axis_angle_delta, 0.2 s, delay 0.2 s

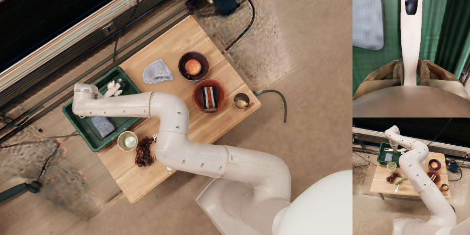R 805 235 48, 15 -6 -99, 99 4 15, 29. Camera 398 120 1348, 9 -8 -99, -63 -78 1

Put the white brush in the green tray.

position: 0.0 -0.1 -1.3; rotation: -0.41 0.91 0.03 0.2; gripper: 5.0
